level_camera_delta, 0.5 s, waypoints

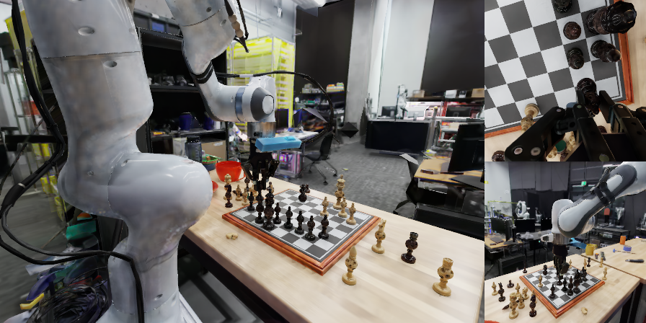R 58 269 730, 0 100 0, -89 0 -45, 20. Camera 387, 0 24 97, 100 0 0

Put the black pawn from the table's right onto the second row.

R499527500501499499480
